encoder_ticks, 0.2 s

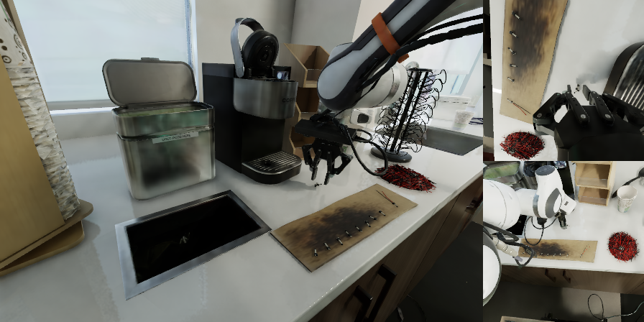R joints 23 20 -26 -121 13 139 62, 574 -25 33, -2 0 -100, 96 26 -2, 35. Camera 262 484 331, 74 -53 -42, -56 -83 4
2308,2279,1752,672,2201,3625,2758,35

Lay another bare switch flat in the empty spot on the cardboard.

2310,2287,1752,675,2208,3642,2773,35
